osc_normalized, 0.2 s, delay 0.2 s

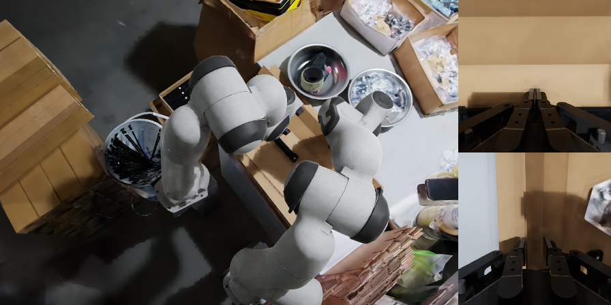R 516 -26 50, -18 0 -98, -98 -3 18, 22. L 398 173 1, 7 -1 -100, 3 -100 1, 1. Camera -32 -59 1249, 16 21 -96, 79 -62 0

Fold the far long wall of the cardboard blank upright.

[-0.036, -0.004, 0.010, 0.000, -0.096, 0.002, 0.72, 0.000, 0.000, 0.000, 0.000, 0.000, 0.000, 0.98]
